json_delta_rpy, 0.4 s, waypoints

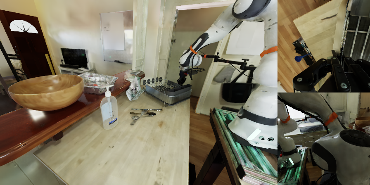R 366 -427 98, -1 -3 -100, 46 89 -3, 8. Camera 395 611 464, 34 -84 -43, -92 -40 4

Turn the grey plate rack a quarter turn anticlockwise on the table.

{"arm": {"position": {"x": 13.1, "y": -5.2, "z": 10.0}, "rotation": {"roll": 0.7, "pitch": -0.3, "yaw": 9.4}, "grip": 0.00}}
